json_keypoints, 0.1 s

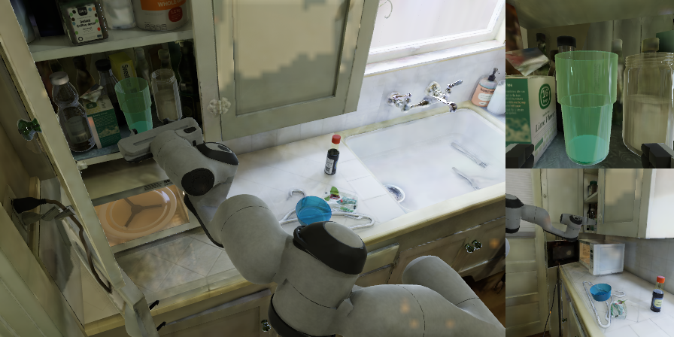R 774 225 426, 99 -11 -10, -11 -99 -1, 77. Camera -38 544 1033, 57 -47 -67, -63 -77 0
{"arm": {"points": [655.6, 238.0, 438.5, 779.6, 273.2, 427.0, 769.0, 176.8, 425.9]}}

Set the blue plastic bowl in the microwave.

{"arm": {"points": [595.4, 234.4, 451.5, 721.1, 260.6, 434.2, 702.5, 165.1, 429.4]}}
